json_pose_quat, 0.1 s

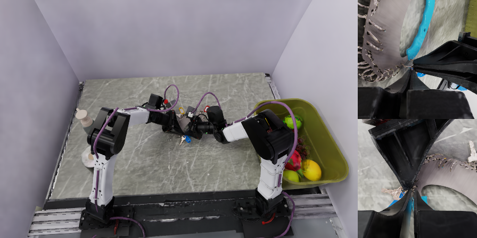R 357 -31 38, 32 84 -43, 93 -37 -3, 4. L 363 -7 35, 2 -81 -58, -20 -57 80, 2. Camera -141 19 881, 57 -2 -82, -6 -100 -2
{"right": {"position": [0.357, -0.031, 0.038], "rotation": [0.310, -0.706, -0.466, -0.434], "gripper": 0.004}, "left": {"position": [0.363, -0.007, 0.035], "rotation": [0.454, 0.885, -0.083, 0.052], "gripper": 0.002}}

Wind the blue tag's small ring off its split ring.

{"right": {"position": [0.356, -0.046, 0.037], "rotation": [0.295, -0.717, -0.457, -0.436], "gripper": 0.000}, "left": {"position": [0.385, 0.012, 0.030], "rotation": [0.431, 0.896, -0.071, 0.079], "gripper": 0.000}}
